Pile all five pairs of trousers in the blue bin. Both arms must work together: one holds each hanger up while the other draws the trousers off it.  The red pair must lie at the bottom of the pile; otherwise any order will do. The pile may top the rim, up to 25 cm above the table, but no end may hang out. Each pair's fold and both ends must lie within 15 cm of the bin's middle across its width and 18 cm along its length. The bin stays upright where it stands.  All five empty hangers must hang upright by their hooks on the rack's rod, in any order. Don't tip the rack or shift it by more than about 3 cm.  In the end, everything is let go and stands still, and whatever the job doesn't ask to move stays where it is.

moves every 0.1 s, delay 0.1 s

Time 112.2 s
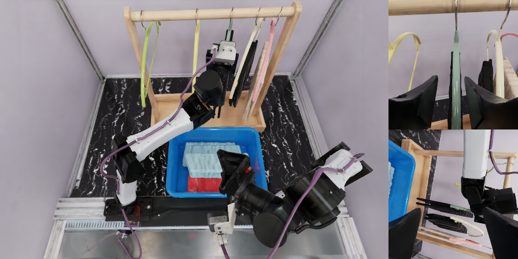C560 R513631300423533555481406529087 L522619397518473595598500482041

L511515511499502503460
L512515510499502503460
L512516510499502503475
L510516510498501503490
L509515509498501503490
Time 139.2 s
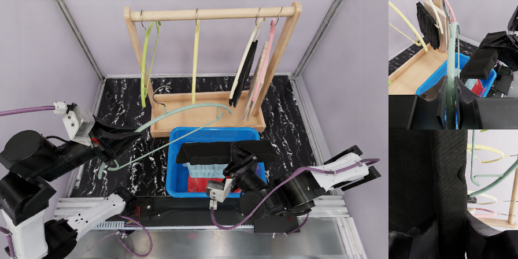C560 R524646321444523580498404527026 L462611314582498558557496418012

R494519527496499498490 L469496480506495500490
R494523535495500497490 L461495477508493499490
R495519528496499497490 L464492480508493498490
R491518526496496498490 L480488502507491499490
R489520528495495499490 L498487524505492501490
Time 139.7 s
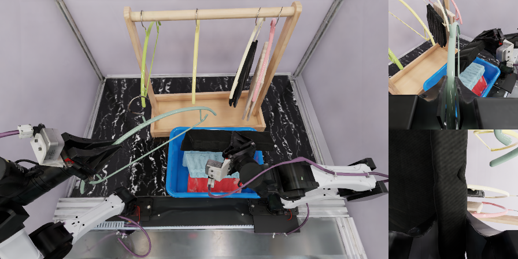C560 R526650333449527582499405531026 L452610306578494562562499422012

R489524535494495499490 L512486541504492502490
R490519526496495499490 L513486536504494502490
R487518519496493500490 L518483537505493500490
R485518516496492501490 L520481536506493498490
R487521522496494502490 L523478537507494497490
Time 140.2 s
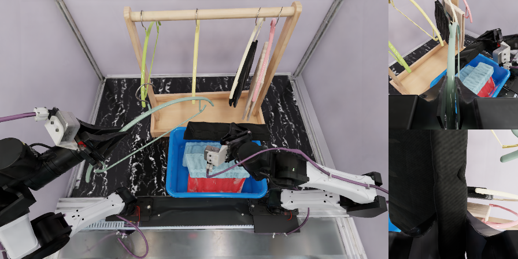C560 R526656344451533580498407537026 L457610317575500566566500425012

R490519520497495501490 L521480532507496497490
R488521512498494501490 L525483534506496498490
R486522505499493501490 L527484534506496498490
R487525503499494502490 L531483535507496498490
R490520503499496502490 L525483529507496497490
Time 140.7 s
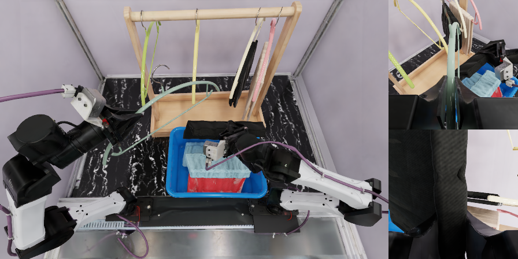C560 R525664349451537579496409540026 L467608330572502569569501428012

R493519502500497503490 L525485530507495497490
R494520503501497504490 L526485530507495496490
R495526502501497504490 L530484531507495496490
R495522502501497503490 L524483525508496496490
R494518502501498504490 L525482525508495495490
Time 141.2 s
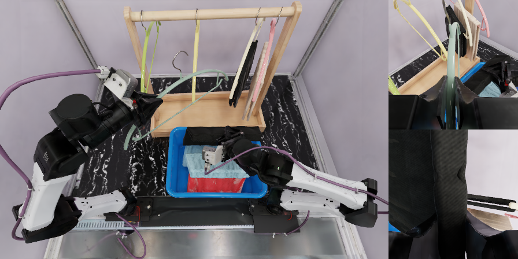C560 R525674349450539578494409541026 L478609342569504573573503431012

R494515502501498505490 L527482527508494495490
R495518501501498505490 L529479529508493494490
R496516500500498504490 L523479524508494494490
R496514493498498504490 L524479525508492494490
R495511487497498505490 L523475523509491493490
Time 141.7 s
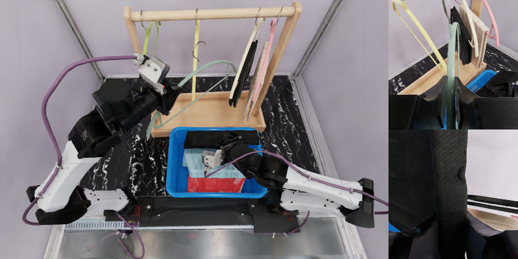C560 R525680349451539578494409541026 L490613354563507577577504436012

R496513481495499505490 L526470525510489491490
R498514483495500504490 L520471521510490491490
R502520479494501502490 L519474523510485492490
R505526475493503500490 L518475524510480492490
R506525477494503499490 L514473519510482491490
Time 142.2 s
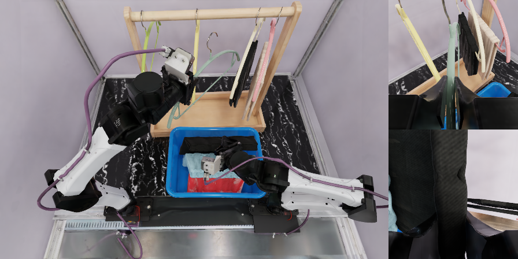C560 R522681341446539574497411545026 L501613364553503585585506447012

R507528474494503499490 L511478523510479492490
R509530472495505499490 L506483524510476493490
R509537470495504498490 L509483524511474493490
R509542471495504497490 L516486522512475493490
R511545481495506496490 L513482526510482493490
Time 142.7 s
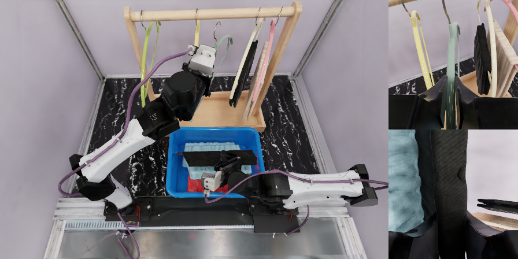C560 R521687328443541571498413549026 L510616375530497595595510470012

R512547487496506496490 L506476531508488493490
R512537494497506496490 L498469530507494492490
R511527499499505497490 L493467528507496492490
R508516501500504497535 L494478521505498494490
R508514502500503497535 L501488516504501496490
